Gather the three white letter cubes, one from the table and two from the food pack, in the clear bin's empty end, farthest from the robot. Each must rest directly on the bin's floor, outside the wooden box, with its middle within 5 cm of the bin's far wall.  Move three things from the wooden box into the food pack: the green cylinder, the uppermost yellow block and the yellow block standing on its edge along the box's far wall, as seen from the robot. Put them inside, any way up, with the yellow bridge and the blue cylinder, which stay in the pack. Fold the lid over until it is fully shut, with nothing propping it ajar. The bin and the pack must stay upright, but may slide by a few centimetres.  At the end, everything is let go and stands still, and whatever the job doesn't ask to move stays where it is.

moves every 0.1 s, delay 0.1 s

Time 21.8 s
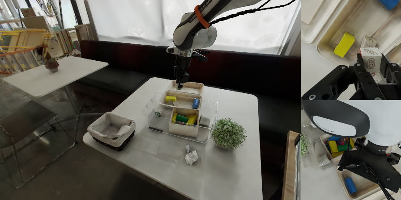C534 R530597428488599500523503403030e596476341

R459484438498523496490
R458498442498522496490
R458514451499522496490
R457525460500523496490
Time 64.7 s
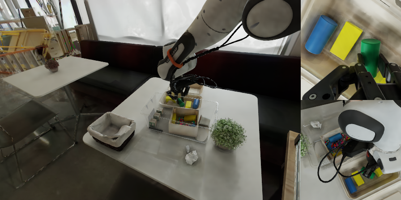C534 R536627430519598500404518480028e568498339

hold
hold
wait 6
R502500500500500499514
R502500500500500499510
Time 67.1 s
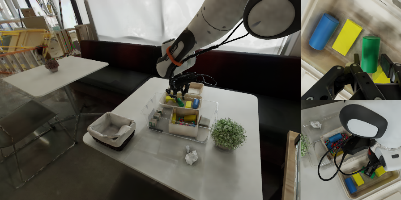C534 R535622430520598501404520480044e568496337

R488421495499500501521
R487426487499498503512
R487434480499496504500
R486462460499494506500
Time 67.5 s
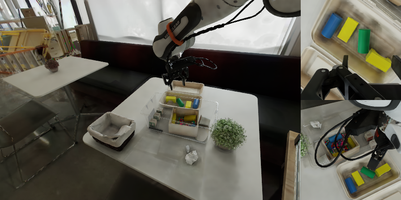C534 R531600430519598501404519479071e573487332

R485486442499493507500
R484511429498492508500
R481526425499491509500
R483538428499491510500
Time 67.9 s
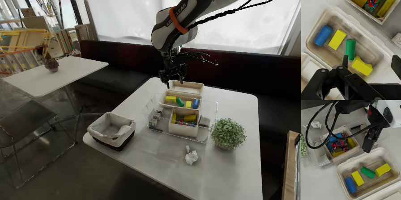C534 R525594416514599500405514473071e577479326

R485544432500492511500
R489549448499493511500
R492551462499494511500
R496548481499495509500
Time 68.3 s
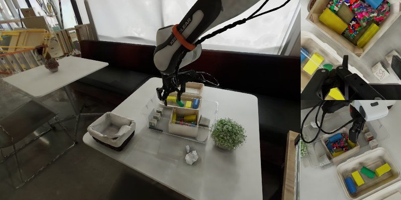C534 R520608398508600500407508465071e577477321

R498545498500497507500
R499539507500498506500
R498533510500498505500
R497524508500498505500
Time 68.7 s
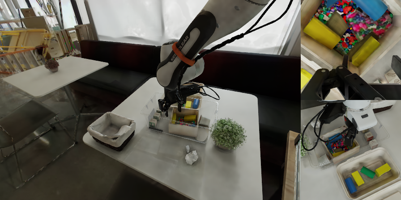C534 R520620394505600499407504463071e574480323

R495517506501499505500
R493510505501499505500
R493506504501499504500
R493504504501499504500
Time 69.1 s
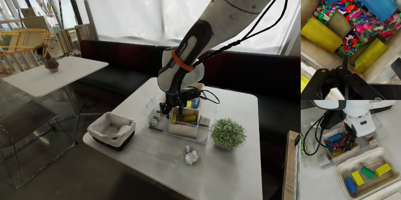C534 R521625394504600499407504463071e573482324

R493504505501499504500
R493504505501499504500
R493504505501499504500
R495504504500499503500
R497503503
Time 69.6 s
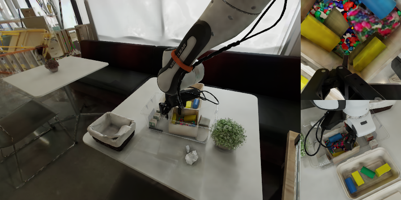C534 R520625395502600500407502462071e572482325

R498502502
hold
hold
hold
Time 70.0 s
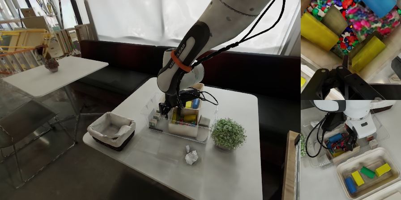C534 R520626396501600500408501462071e572483326

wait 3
R498500500500496500500
R496500501500492500500
R495500501500493500500
R496500501500496500500
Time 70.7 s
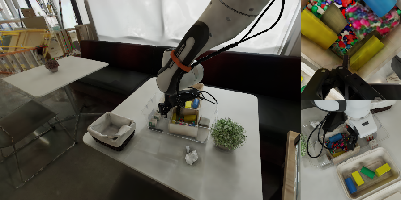C534 R519626396500600500409500458071e572483326

R498500500500497500500
R499500498500497499500
R499500495500495499500
R499500493500494499500
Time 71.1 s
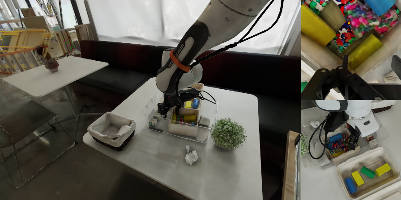C534 R517626396500600500411500455071e572483326

R500500491500493499500
R501499490501493499500
R502499491501494499500
R503499491501494499500
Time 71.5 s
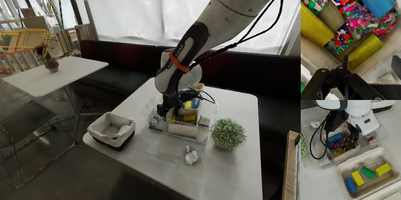C534 R516626394499600499413499450071e572483326

R505498491501496499500
R506498492501497498500
R507497493
R508497494
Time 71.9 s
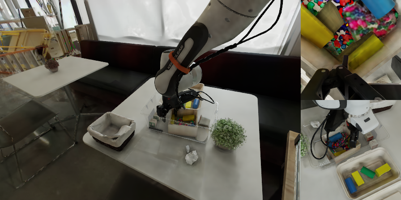C534 R515627393499600500415499448071e572483326

R510491496501506498500
R512486497501513498500
R512472497501512498500
R512460496501509498500
R512453492502495498500
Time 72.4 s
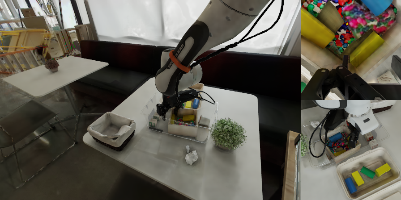C534 R516625395499600501411499454071e573482325

R514451488503483498500
R518461483504471498500
R523472480505463498500
R525483479507458499500
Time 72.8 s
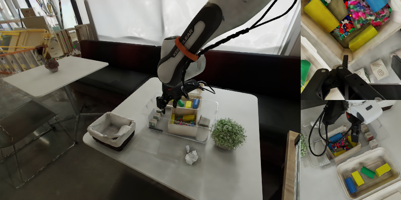C534 R515614395497600505420501440071e578476322

R524490478508456501500
R520499480507456502500
R518505482506457503500
R512514491504470502500
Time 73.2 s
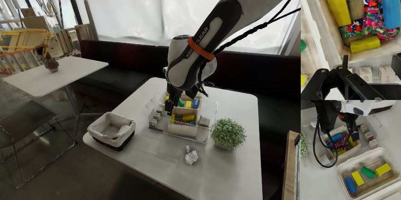C534 R519613391492599510453505412071e583472321

R506522497502483501500
R503523500501492501500
R501524501501497500500
R501520501
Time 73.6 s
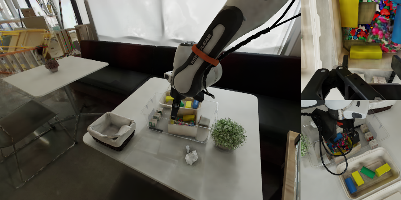C534 R521618391489599511471507405071e584473325

R501514501
R500508500
R499503500
hold
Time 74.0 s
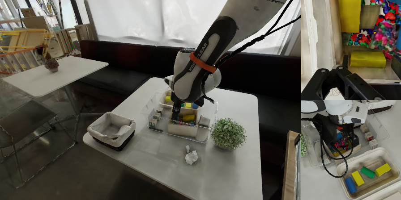C534 R521623391490599511471508405071e581476327

hold
hold
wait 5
R500503501500499500500
R499507502
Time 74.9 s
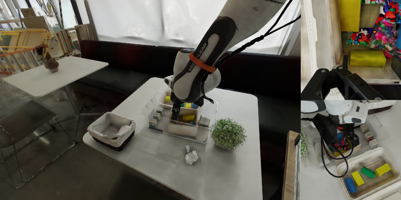C534 R521623391489599511472508404071e581476327

R499509502500498500500
R499510502
R499509502
R498508502500499500500
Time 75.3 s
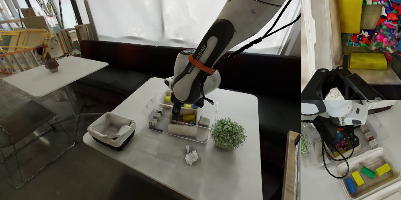C534 R521625391489599511473508404071e581477328

R499505501
R499503500
hold
hold
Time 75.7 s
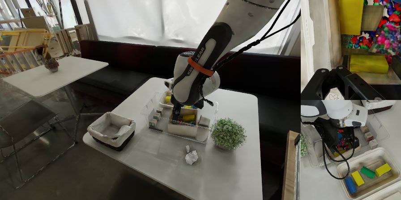C534 R521627391489599511474507404071e580478329

hold
hold
R500500500500500500460
R500500500500500500460
R500500500500500500460
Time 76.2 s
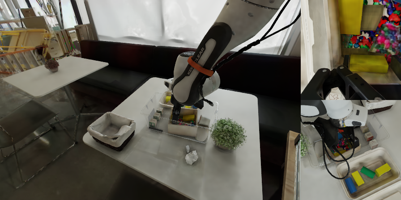C534 R521627391489599511474508404064e580478329

R500500500500500500460
R500500500500500500460
R500500500500500500460
hold
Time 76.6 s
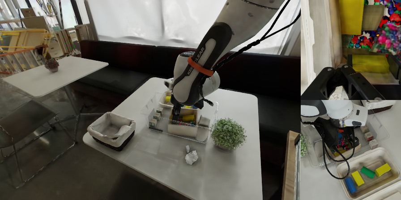C534 R521626391489599511474508404059e580478329

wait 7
R504490497
R507480494
R510460493500506500490
R512441492500512499490
R515423492499522498490
R515412491498529497490
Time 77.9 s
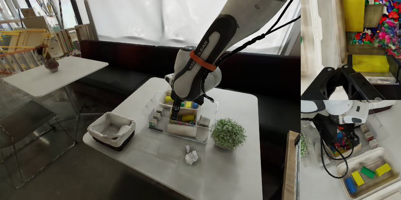C534 R521619393489599513468509406059e583474325

R515412496498534497490
R516416501498537496490
R513428515498539496490
R509438527498540495490
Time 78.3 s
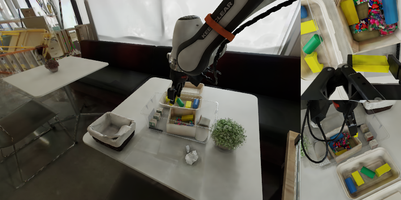C534 R522594394494599514440507421059e594465317

R502456546498539495490
R497471561499539494490
R492494569499539494490
R487513572498540493490
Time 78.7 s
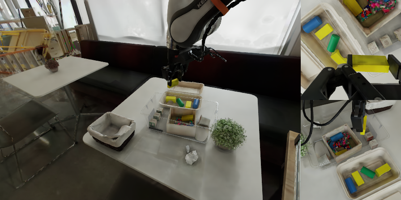C534 R522580407499599513415506448059e594465318

R487537564497540493490
R487551555497540493490
R492565540498539494490
R496572527498537494490
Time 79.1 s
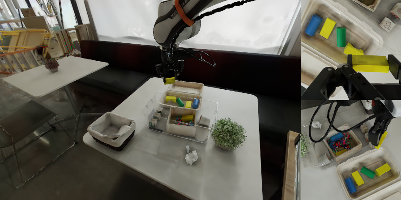C534 R519589424505600508401506484059e580477327

R501570516499526495490
R503564511499516496490
R503553509500509497490
R502544508501506499490
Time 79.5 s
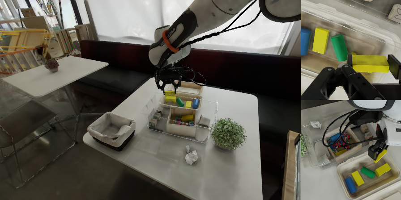C534 R520612428511599504401510507059e570492334

R501533507501504499490
R501525505501503500490
R500515504501503500490
R499509503501503500490
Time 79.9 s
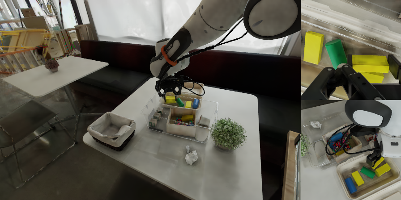C534 R522624429511599503401511509059e567498338

R500503501
R500499499
R500497499
R500497499
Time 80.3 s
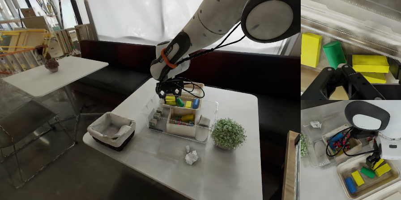C534 R522626429511599504401511509059e567500338

R501497499
R501497499
R501497499
R501497499
R501497499
R501497499
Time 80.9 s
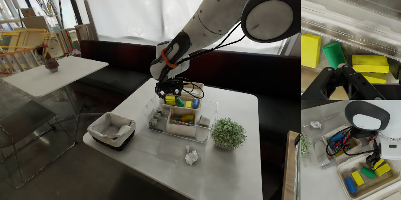C534 R522626429511599504401511511059e567500338

R501497499
R501497499
R501497499
R502498499
R502499499
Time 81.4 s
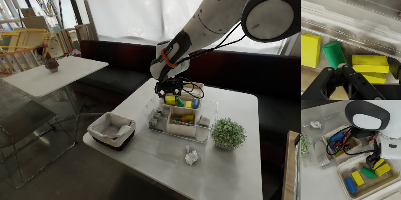C534 R521625429511599504401510512059e567500338

R502500498
R502500498
R502500498
R502500499
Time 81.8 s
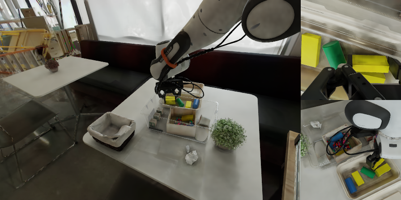C534 R521625429511599504401511511059e567499338

hold
hold
hold
hold
R500500500500500500514
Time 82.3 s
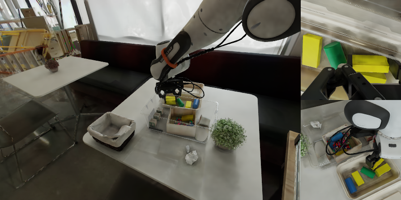C534 R522625429511599504401511511059e567499338

R500500500500500500510
R500500500500500500510
hold
hold
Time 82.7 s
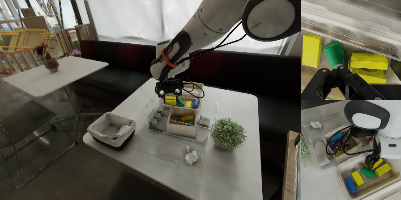C534 R522625429511599504401511511069e567499338

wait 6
R499490500
R498480499
R502473501500490500500
R507471501500481500500
R515476502499472500500
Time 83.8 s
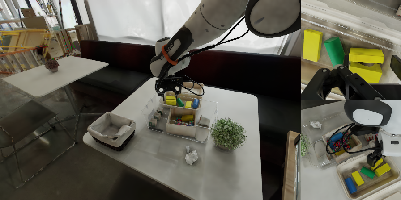C534 R521621430511599506401510507069e568497337

R519483503498467500500
R522489507499465501460
R523494509499463502460
R523496509499463502460
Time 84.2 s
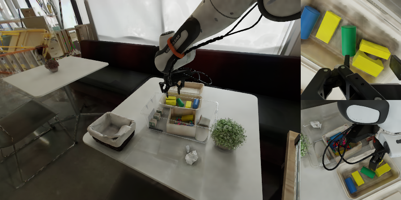C534 R526615431510599508403512477062e573491337

R523497510499462502460
R523496510499462503460
R524496511499462503464
R526496512499463503474
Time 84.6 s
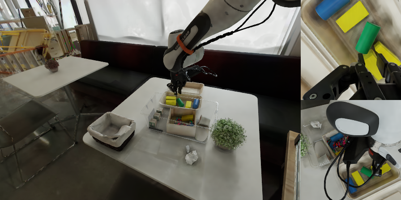C534 R533615434506599510418510443022e579487340

R527496514499463502483
R529497515499463502493
R531498516499462502500
R533499518501464506500
